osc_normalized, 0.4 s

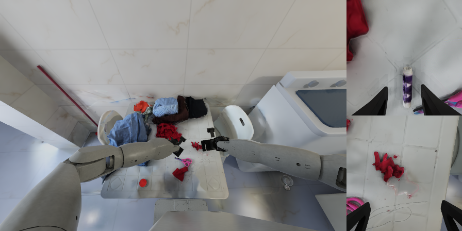R 482 -177 153, 37 6 -93, 14 -99 -1, 89. L 482 42 25, 16 -13 -98, -64 -77 0, 43. Base. Camera 161 61 930, 59 1 -81, 0 -100 -1

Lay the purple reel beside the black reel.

[0.000, 0.000, 0.000, 0.000, 0.000, 0.000, -1.00, -0.004, -0.026, -0.053, -0.017, -0.004, -0.001, 0.03, 0.000, 0.000, 0.000]
